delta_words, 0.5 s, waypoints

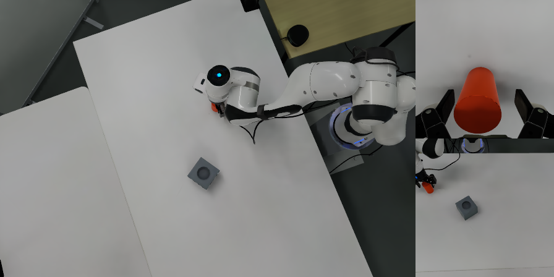R 32 1460 376, 0 100 0, -34 0 94, 78. Camera 1504, 0 99 16, 100 0 0

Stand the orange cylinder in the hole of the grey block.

R down 3 tipaway 0 close 72
